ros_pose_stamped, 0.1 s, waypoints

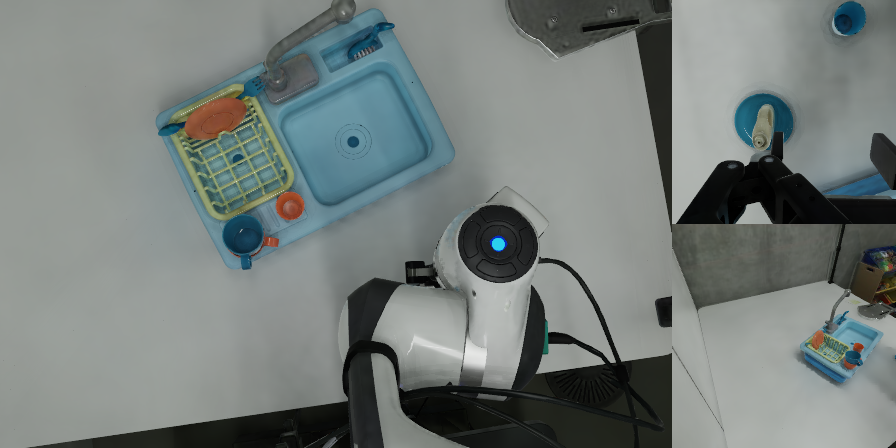R 431 -193 214, -10 -5 -99, 13 99 -6, 67. Camera 459 -38 1154, 7 -1 -100, -17 -99 0
pose: {position: {x: 0.4307, y: -0.1926, z: 0.2141}, orientation: {x: -0.065, y: -0.996, z: 0.027, w: 0.049}}
gripper: {position: 0.0674}

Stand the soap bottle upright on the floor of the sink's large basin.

pose: {position: {x: 0.4492, y: -0.2394, z: 0.1748}, orientation: {x: -0.064, y: -0.997, z: 0.023, w: 0.045}}
gripper: {position: 0.0679}
